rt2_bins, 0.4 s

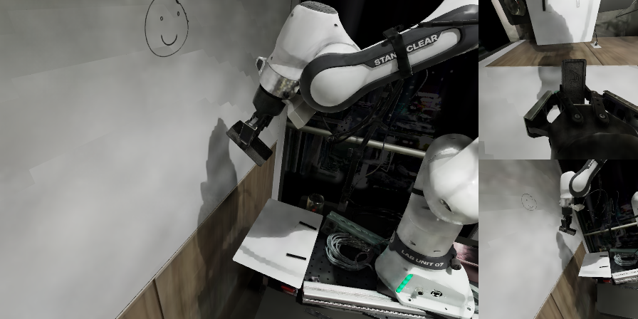R 457 35 371, 40 -3 -92, 4 100 -1, 51. Camera 192 615 717, 38 -75 -54, -89 -45 0

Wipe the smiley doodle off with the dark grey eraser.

0 142 127 187 127 69 128 223
